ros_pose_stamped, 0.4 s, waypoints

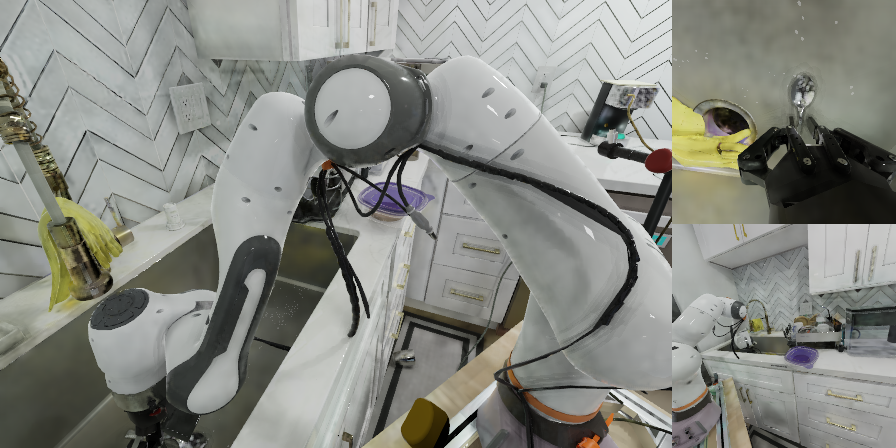R 369 503 -222, 7 8 -99, -75 66 0, 30. Camera -62 405 425, 72 -48 -51, -55 -83 0
pose: {position: {x: 0.3689, y: 0.5026, z: -0.2221}, orientation: {x: -0.410, y: 0.911, z: 0.023, w: 0.049}}
gripper: {position: 0.0297}

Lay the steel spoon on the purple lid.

pose: {position: {x: 0.3695, y: 0.5012, z: -0.2189}, orientation: {x: -0.417, y: 0.908, z: 0.021, w: 0.045}}
gripper: {position: 0.0000}
